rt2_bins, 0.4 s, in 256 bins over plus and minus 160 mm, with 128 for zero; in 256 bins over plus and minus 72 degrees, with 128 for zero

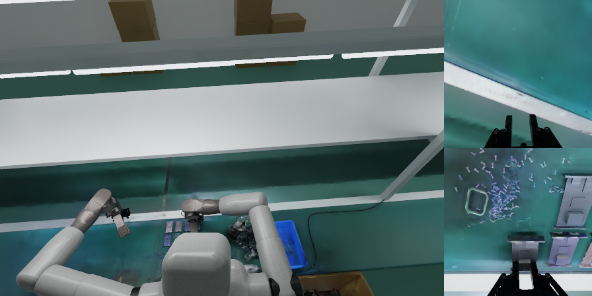R 430 75 23, 23 0 -97, 0 100 0, 15. L 434 454 114, 15 9 -98, -49 87 0, 24. Camera -121 -63 1201, 68 -3 -73, -7 -100 -3

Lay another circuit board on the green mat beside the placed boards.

0 128 128 125 128 128 128 145 128 128 128 128 128 128 168
